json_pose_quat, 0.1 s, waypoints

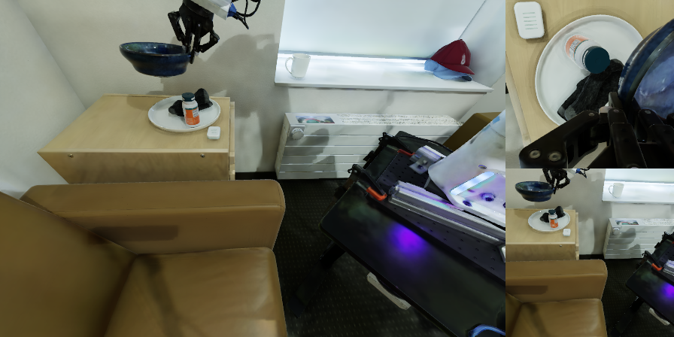R 705 291 185, 29 24 -93, 67 64 38, 11. Camera 157 572 353, 47 -50 -72, -69 -73 5
{"arm": {"position": [0.705, 0.291, 0.185], "rotation": [0.091, 0.388, 0.902, 0.169], "gripper": 0.011}}

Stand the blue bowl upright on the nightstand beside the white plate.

{"arm": {"position": [0.706, 0.350, 0.175], "rotation": [0.094, 0.384, 0.907, 0.146], "gripper": 0.000}}
